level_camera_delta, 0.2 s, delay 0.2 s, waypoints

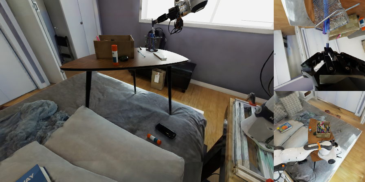R 123 52 926, -91 41 2, -12 -21 -97, 10. Camera 241, 2 58 81, 100 -3 0

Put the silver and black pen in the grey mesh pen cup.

R518558489500501505490
